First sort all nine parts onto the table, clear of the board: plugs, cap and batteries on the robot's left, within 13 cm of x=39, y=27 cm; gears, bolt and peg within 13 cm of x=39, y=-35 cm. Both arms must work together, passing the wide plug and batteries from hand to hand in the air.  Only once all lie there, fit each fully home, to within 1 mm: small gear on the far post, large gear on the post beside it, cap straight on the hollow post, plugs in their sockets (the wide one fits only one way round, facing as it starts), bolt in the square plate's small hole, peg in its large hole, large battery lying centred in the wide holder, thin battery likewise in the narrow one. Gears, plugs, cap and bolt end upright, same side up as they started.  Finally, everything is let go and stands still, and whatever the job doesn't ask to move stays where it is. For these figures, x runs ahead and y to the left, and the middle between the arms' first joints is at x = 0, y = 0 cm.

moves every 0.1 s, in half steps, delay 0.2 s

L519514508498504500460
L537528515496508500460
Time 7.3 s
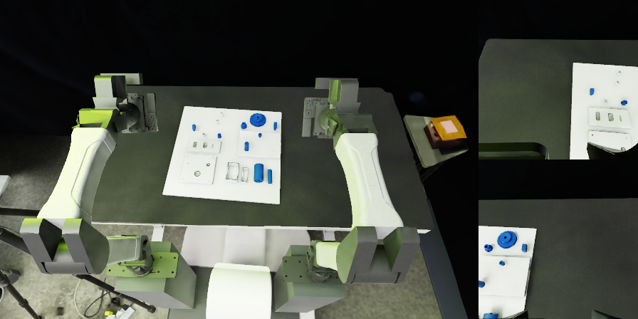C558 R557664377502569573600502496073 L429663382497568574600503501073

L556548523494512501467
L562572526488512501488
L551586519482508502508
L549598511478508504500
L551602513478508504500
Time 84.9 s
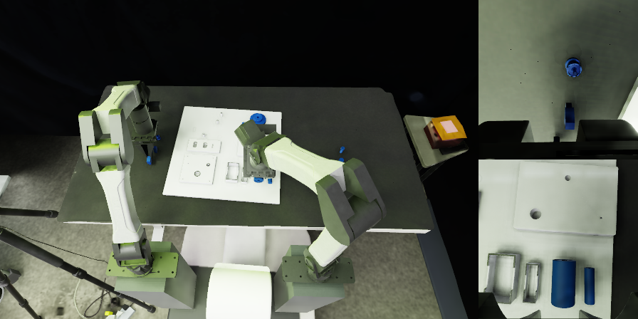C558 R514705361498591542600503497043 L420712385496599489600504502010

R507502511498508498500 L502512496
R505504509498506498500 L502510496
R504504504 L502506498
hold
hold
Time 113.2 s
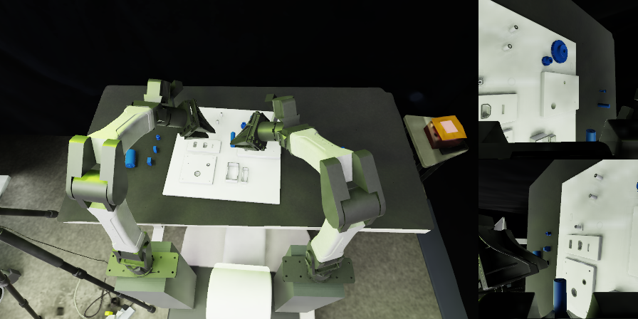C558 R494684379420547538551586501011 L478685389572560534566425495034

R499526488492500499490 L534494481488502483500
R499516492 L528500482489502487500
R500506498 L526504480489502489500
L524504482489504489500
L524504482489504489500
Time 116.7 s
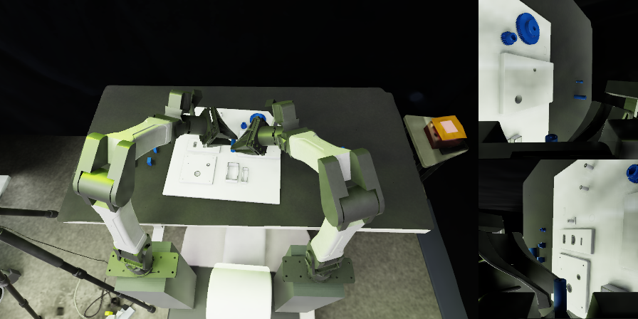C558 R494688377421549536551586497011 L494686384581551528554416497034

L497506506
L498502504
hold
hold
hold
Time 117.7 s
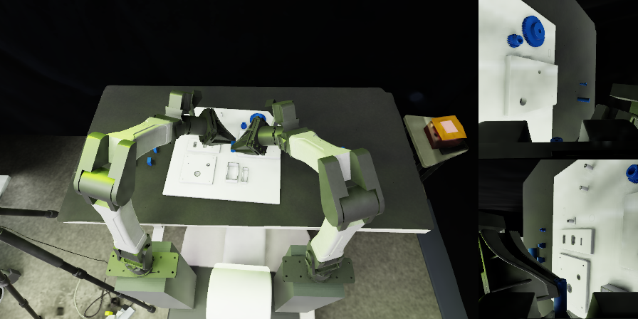C558 R494688377421549536551586497011 L494688384580552529555417499012

L500496500500500500489
hold
hold
L502496500
hold
L500496502
L500496502
L502496502
L502496500
L502496502
L500496502
L500496502
L502496502
L502496502
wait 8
R500498500500500500521
R500498500500500500521
R500498500500500500520
L498504496
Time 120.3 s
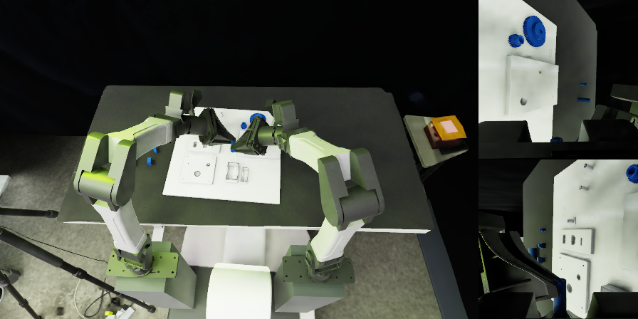C558 R494688377421549537551586497033 L494687385580553530555417498012

L499506494
L499506494
R511492495 L480514502498500504490
R525488494 L459522508497498510490
R527482488 L436526516498498518490
R529472489 L419522529504498524490
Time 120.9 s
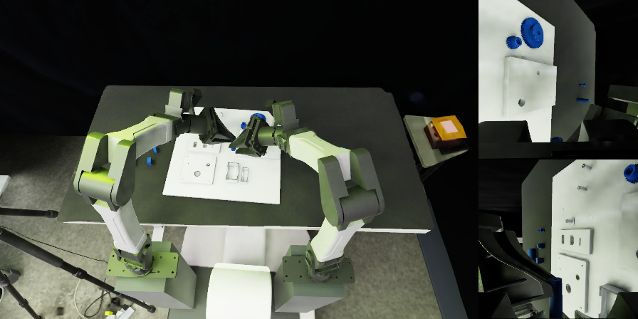C558 R495689377421550536552585495033 L492688384579554528556417501012

R519466488508498503500 L431516532510500523490
R514474495512496497500 L427516533514500525490
R516484505515494491500 L421524531511500529490
R521492514517494486500 L409528534509498533490
R517492532524494480500 L404530537511498535490
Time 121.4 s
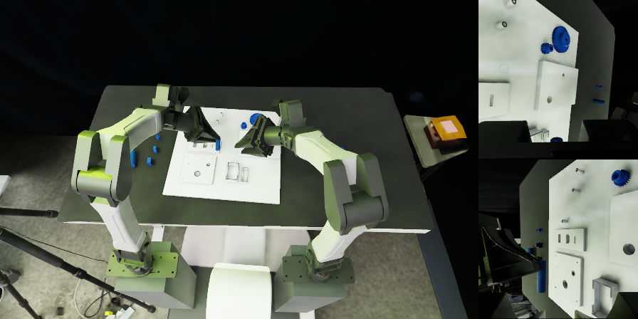C558 R499687375423552536554584495033 L478690387571564528566425504012

R514498543526494474500 L402530537511500537490
R510508547527494472500 L402528535508500539490
R510522549525496470500 L400528535508500539490
R510530547521496470500 L400530535508500539490
R506530545519496470500 L399530533507500539490
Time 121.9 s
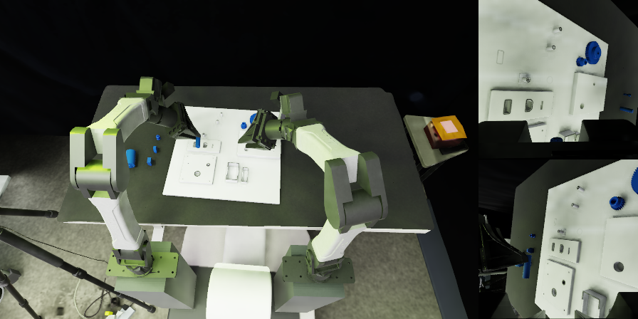C558 R502686382429556542565576508033 L461693393558576530579438506012

R504526547521496470495 L397530529505500539490
R504524547521496468495 L395530527505500539490
R504526545521496468500 L395528527503502538490
R504526547521494468500 L395528527502502540490
R506528547521496468500 L395528527502500540490
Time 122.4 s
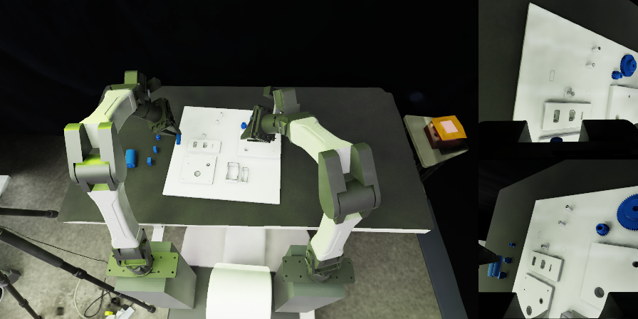C558 R504690390439563548577561517027 L444696398542585532589454506012

R504526547521496470500 L396528523500500540490
R504526547521496470500 L394528522498500540490
R503522551523494470500 L392528522498500540490
R503520553523494468500 L392528520499500538490
R503522553525494468500 L394536516497500538490
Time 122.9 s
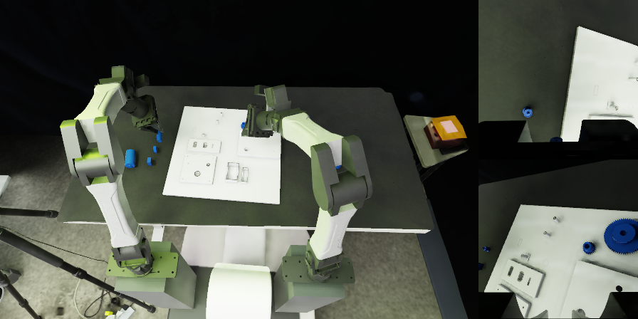C558 R505695398450567554586544525027 L426699404523591534596473507012

R501524554525496466500 L398542515497498538490
R502524548521496470500 L411542512495500536490
R503526551521496468500 L431548512497500532490
R503524553523496466500 L447546511497502530490
R504520547521496470500 L461546505496502526490
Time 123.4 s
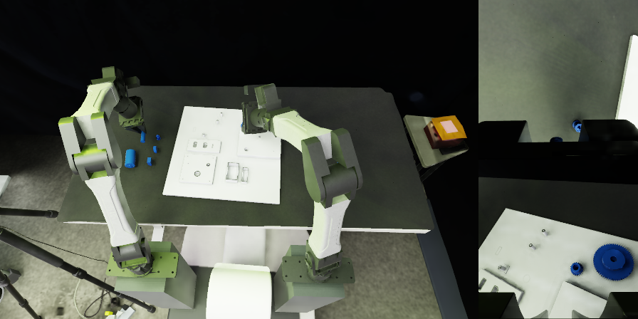C558 R505699406460568562591524533027 L411706408506594534599491508012

R499520538516496475500 L473546491492500519490
R497518534512496481500 L481544486491500513490
R495518530509498485500 L486542479489500509490
R492516525507498489500 L490542479489502507490
R490512521507496491500 L492540479489502507490
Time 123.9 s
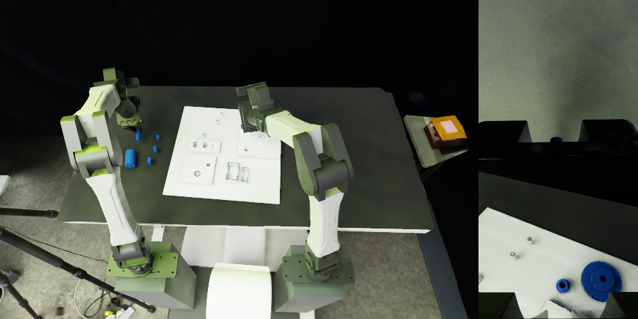C558 R506703413469567568593508535027 L407709411498593537600499509012

R490508517505496494500 L494542479489502507490
R489504511504496496500 L494542477488502505490
R489502509 L494542477488502505490
R489504509 L496542478488502505490
R489504507 L496538478488502505490
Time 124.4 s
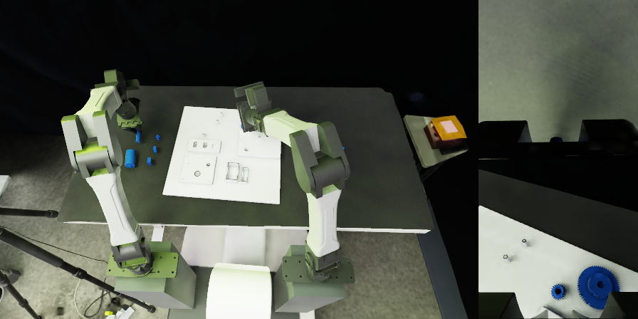C558 R506704414471566569593504536027 L406711411497593536600500509012

R489504505 L496538478488502505490
R494504503 L496536478488502505490
R496500502 L496532480489502505490
L496530480489502505490
L496530480489502505490
